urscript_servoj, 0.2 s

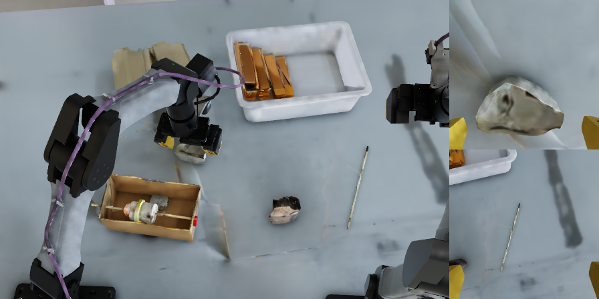R joints -12 78 97 -82 -6 -10, 281 -353 303, 47 1 -88, -1 -100 -1, 93. L joints -31 122 97 -62 5 -19, 349 79 50, -1 -10 -100, -21 -97 10, 85. Camera -271 -20 1053, 52 2 -85, 4 -100 0
servoj([-0.2119, 1.3543, 1.6996, -1.4337, -0.1086, -0.1812]) # right
rq_move(0) # right
servoj([-0.5483, 2.1374, 1.6967, -1.0881, 0.0867, -0.3377]) # left
rq_move(22) # left

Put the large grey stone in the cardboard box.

servoj([-0.5464, 2.1397, 1.6515, -1.0547, 0.0852, -0.3784]) # left
rq_move(19) # left
